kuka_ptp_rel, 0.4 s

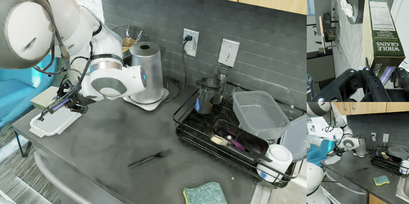R joints 10 15 -1 -131 65 102 128, 402 287 120, -35 85 -40, 9 -40 -91, 28. Camera 14 -340 695, 64 38 -66, 51 -86 0

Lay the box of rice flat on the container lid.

PTP_REL {A1 -1.34, A2 5.82, A3 0.38, A4 0.36, A5 3.29, A6 -0.82, A7 -2.70}
GRIP(0.5)
